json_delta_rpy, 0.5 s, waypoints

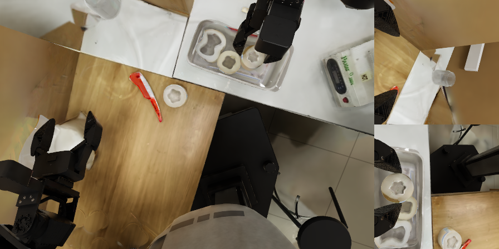R 344 -223 119, -33 27 -90, 63 77 0, 55. L 367 221 197, 79 -13 -60, -17 -99 -1, 92. Camera 281 -103 700, -6 15 -99, -35 -93 -12

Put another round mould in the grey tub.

{"right": {"position": {"x": 6.1, "y": -10.0, "z": 1.6}, "rotation": {"roll": 0.0, "pitch": -0.2, "yaw": -0.1}, "grip": 0.15}}
